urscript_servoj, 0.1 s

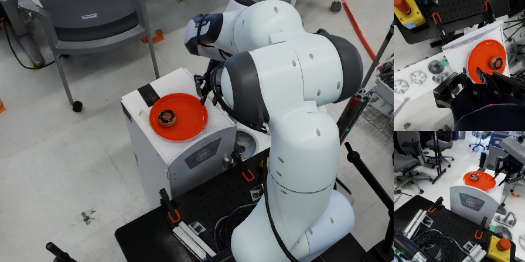R joints -5 13 -13 -126 24 128 -18, 504 -97 61, -5 32 -95, 28 91 29, 36. Camera -154 296 1068, 48 -26 -84, -47 -88 0
servoj([-0.0829, 0.2311, -0.2217, -2.2013, 0.4245, 2.2397, -0.3218])
rq_move(151)

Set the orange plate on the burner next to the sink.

servoj([-0.0836, 0.2383, -0.2258, -2.1934, 0.4297, 2.2305, -0.3282])
rq_move(150)
